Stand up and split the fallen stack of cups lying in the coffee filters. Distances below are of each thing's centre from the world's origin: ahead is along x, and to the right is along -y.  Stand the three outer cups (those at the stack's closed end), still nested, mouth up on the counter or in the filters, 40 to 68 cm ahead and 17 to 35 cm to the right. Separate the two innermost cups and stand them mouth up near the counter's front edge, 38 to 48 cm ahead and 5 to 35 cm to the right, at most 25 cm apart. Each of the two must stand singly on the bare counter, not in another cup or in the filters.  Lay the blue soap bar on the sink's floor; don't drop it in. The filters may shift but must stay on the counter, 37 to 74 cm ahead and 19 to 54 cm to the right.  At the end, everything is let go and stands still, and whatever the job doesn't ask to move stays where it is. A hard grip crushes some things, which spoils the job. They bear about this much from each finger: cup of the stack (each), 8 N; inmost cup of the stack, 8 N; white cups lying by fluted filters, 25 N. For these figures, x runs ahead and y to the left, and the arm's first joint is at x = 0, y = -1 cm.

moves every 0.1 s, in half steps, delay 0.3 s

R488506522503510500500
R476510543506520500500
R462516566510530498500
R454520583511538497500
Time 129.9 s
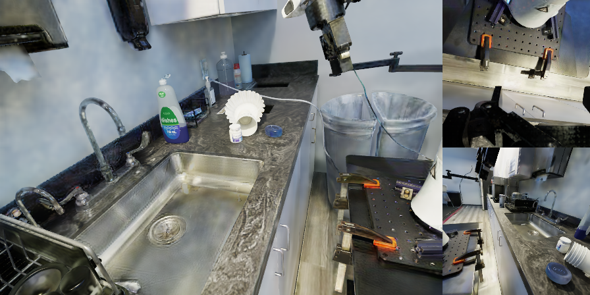C527 R568536386523592467478472406088e649450342

R457516580510534498500
R454516583511536497500
R450516588511538497500
R454512578508536497500
R453514582508538497500
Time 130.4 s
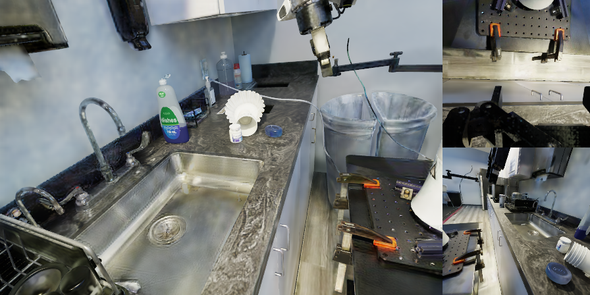C527 R563539396517594470463478410088e642448344

R450516585510540498500
R453514576508536500500
R451516578508538500500
R449516584508540500500
R453514576508536500500
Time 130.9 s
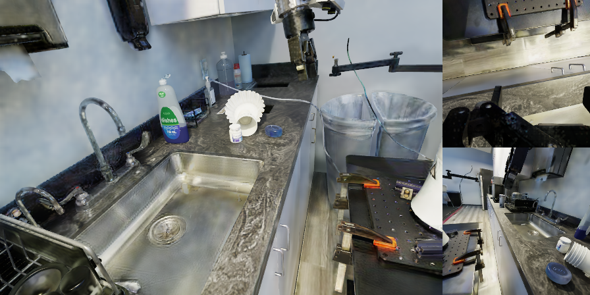C527 R555543411512596474443485419088e631445349

R451516581508536500500
R450518585510538498500
R454514578507536498500
R451516581507538498500
R449518586510540498500
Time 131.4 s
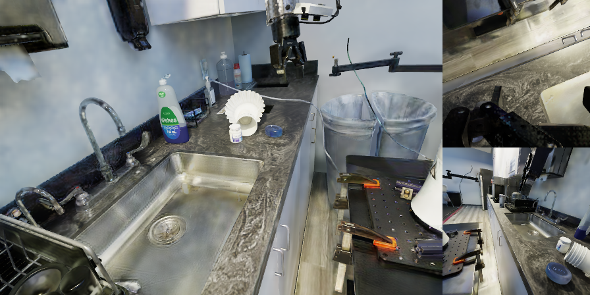C527 R547546423507597478427490432088e622444355

R453516579510536498500
R453518582510536498500
R450518585510538498500
R456516579508534500500
R452518583508536500500
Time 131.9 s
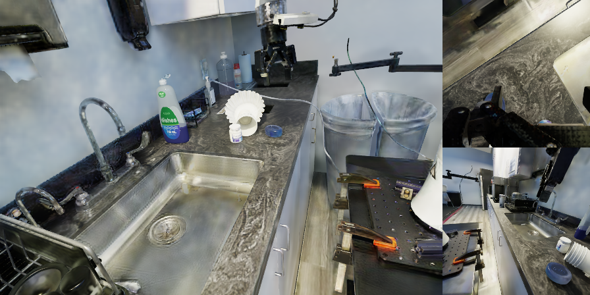C527 R540549435504598483415494447088e613444360

R450520588510540501500
R454518581508536500500
R453522582510536498500
R452526586510536498500
R450526585508536500500
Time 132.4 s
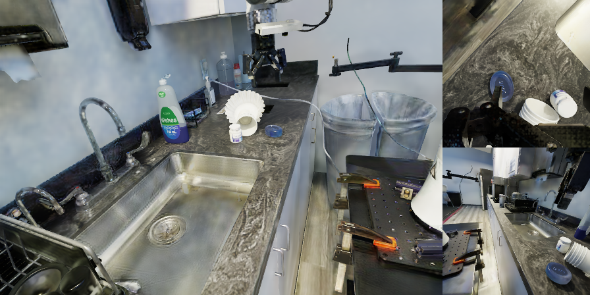C527 R533552448501599489406497466088e603447366

R450534588508534500500
R452540586508530500500
R456542582508528500500
R461536570506522500500
R466530559504520498500
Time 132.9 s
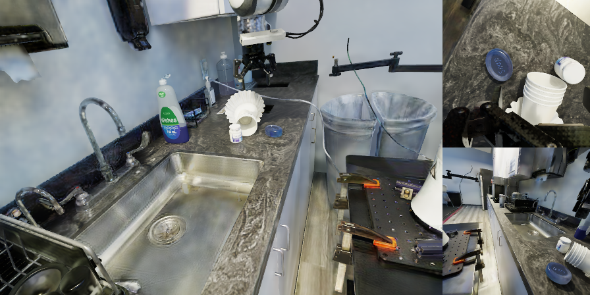C527 R525557463500600495401499487088e592451373

R470524552503516500500
R474520545504514501500
R477518539504512501500
R481514535501510501500
R482512530501510501500
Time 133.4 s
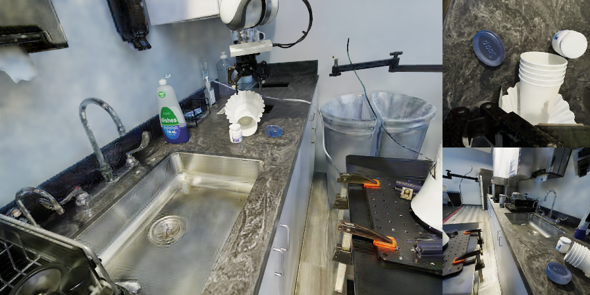C527 R520563472501600498400501497088e584457379

R484510529501508501500
R485512527501508501500
R487512526501508501500
R488508522501508501500
R489506517501506501500
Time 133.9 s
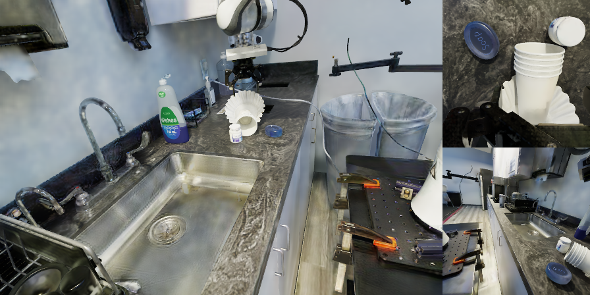C527 R518566475501600499400501501088e581459381

R492502514
R492500512
R493500510
R495500509
R495502509
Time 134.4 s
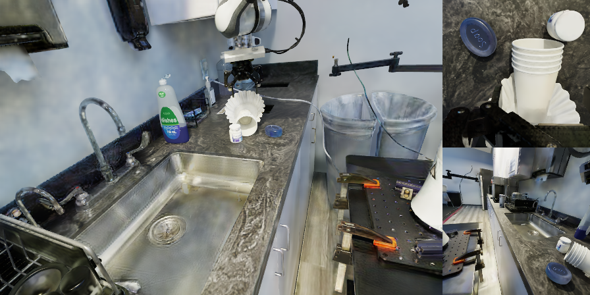C527 R517567477501600500400501502088e580461382

R497502506
R499502504
hold
hold
hold
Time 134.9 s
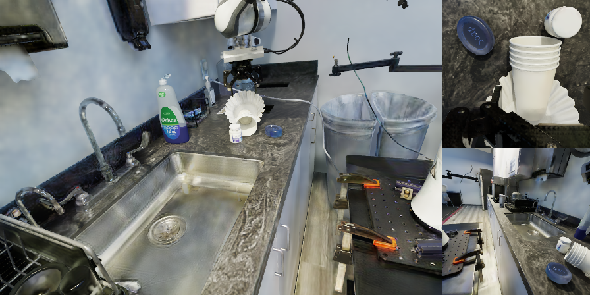C527 R516567478500600500400500504088e579461383

hold
R500518517500500500466
R500536535500500500466
R499556557500500500469
R496570568500498500480
R494578568500496500490
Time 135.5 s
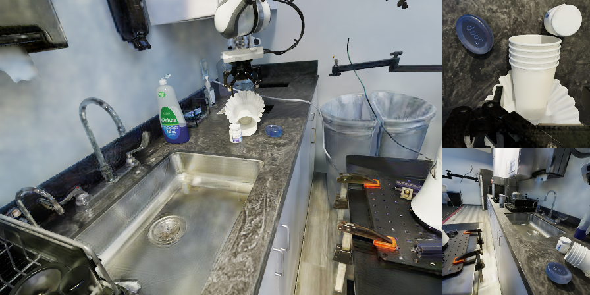C527 R517568479500600500400500505075e578463385

R491582563500494500500
R487584543500494500500
R487582526499494501500
R488570513499494501500
R487556507499492501500
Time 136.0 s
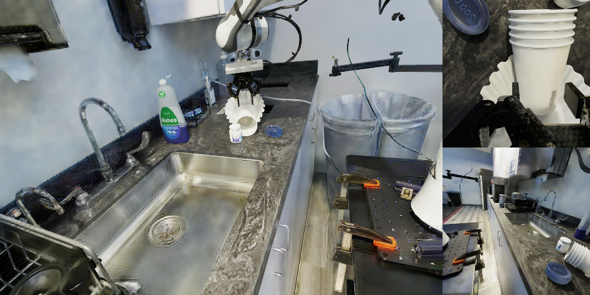C527 R518581490501600500400501507054e573471391

R495534514499492501500
R505528524497494500500
R510524537497494500500
R508522544496494499500
R504518531496494499500
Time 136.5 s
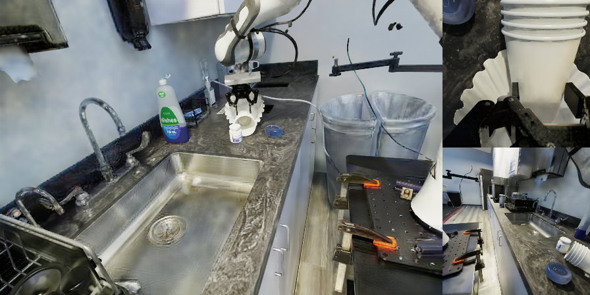C527 R515589493500600501400500507055e570477395

R500514514496494499500
R496496496494494500522
R494480483494494500522
R495496482494494500519
R497516480493494499509
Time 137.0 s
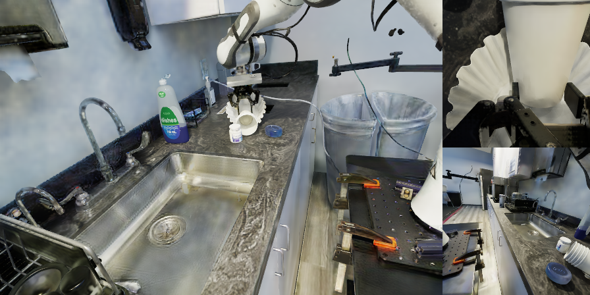C527 R517592500500600503400500507056e569482399

R499522480493494499500
R501532482493494499500
R501534484494494500500
R498530487496494502500
R497524492496494502500
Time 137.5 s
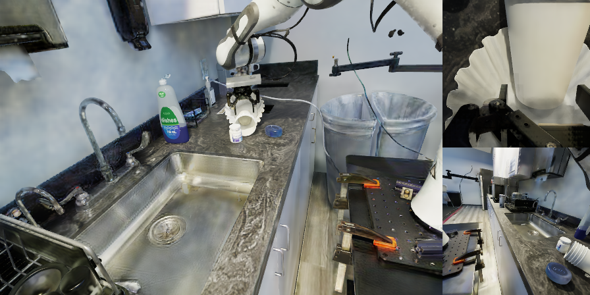C527 R516594499501600502400501506077e569483400

R497520494
R496520496
R494520497
R493520499
R493514499
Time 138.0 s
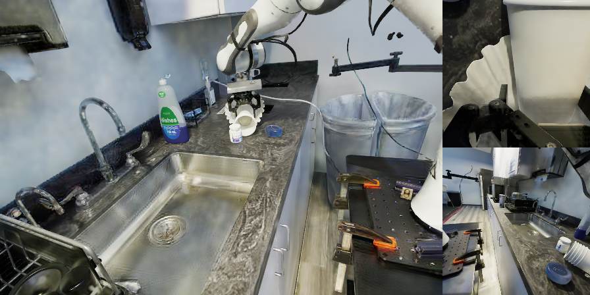C527 R517598498502600500400502506077e568485400

R493508499
R493504499
R493502499
R496500499
hold
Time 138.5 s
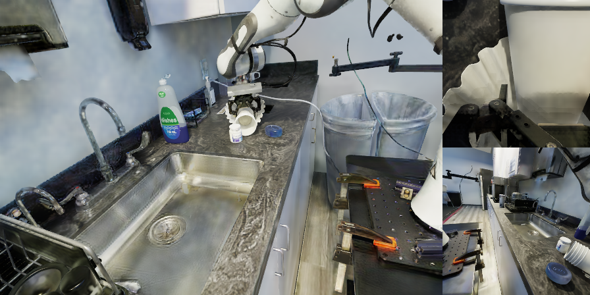C527 R517601498501600500400501506077e568486401

hold
hold
hold
hold
hold
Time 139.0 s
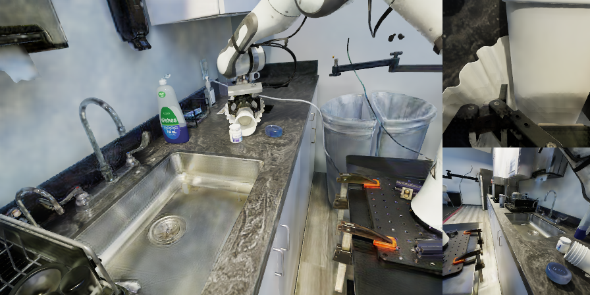C527 R516601498500600499400500504077e568486401

hold
R501508499
R501516499
R500522503
R502524507
R502520516
R502520524
R504520528
R503520523
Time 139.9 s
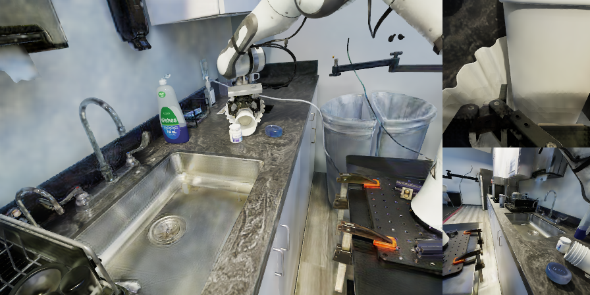C527 R516602498500600499400500504077e568487402

R505518521
R505518521
R506518522
R506518525
R506518520
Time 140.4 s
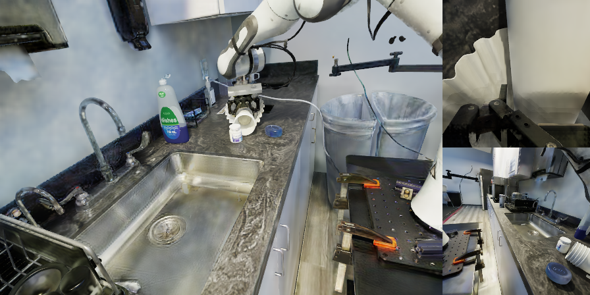C527 R516602501499600500400499504077e568489403

R507518513
R506518505
R506518503
R507518501
R506518500
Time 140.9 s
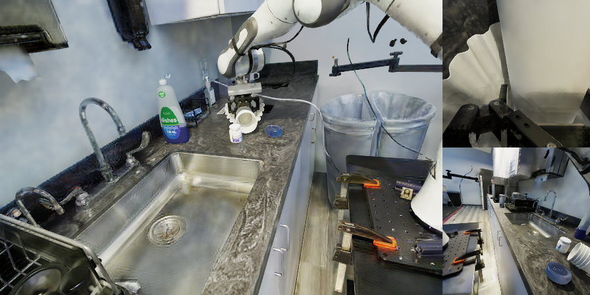C527 R516602504499600501400499504077e568491405

R506518500
R506518500
R496516504497504497500
R486516509499506499500
R468516517500514497500
R452518518500522497500
R440518520501530499500
R434518520501532499500
R451520514500524497500
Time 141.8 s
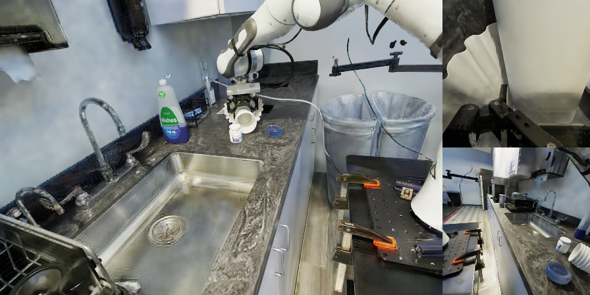C527 R513602506498600501400498508077e568494406

R454520508500524497500
R456522506500524497500
R458522504501524496500
R466524501501518496500
R470524497501516496500
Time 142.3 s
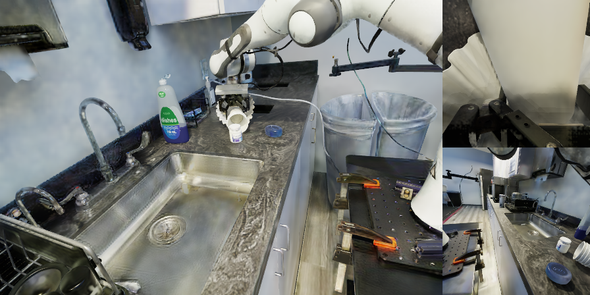C527 R504601509496600502403496522077e566501408

R473526494501514496500
R474526492500514494500
R473526491500514494500
R471526490500514494500
R470526488500514494500
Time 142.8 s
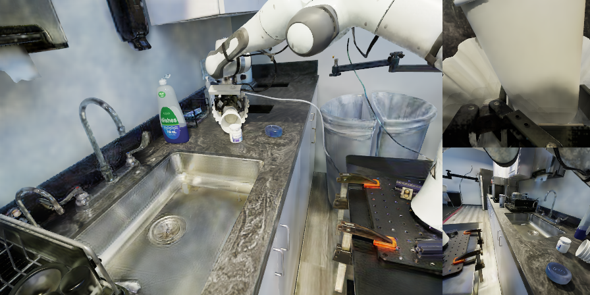C527 R500601511496600504405495530077e565506409

R476528488500510494500
R483528486500508494500
R488528486500506494500
R491528486500504494500
R491528486500504494500
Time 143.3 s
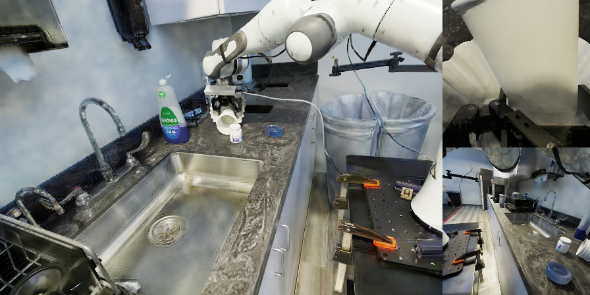C527 R497601511496600505407494535077e564509409

R491528486500504494500
R491528486500504494500
R491528486500504494500
R494506492500502494500
R499486499500500494500
R498466493500494494512
R501448484498490493512
R505440466498484493509
R507436446497480492500
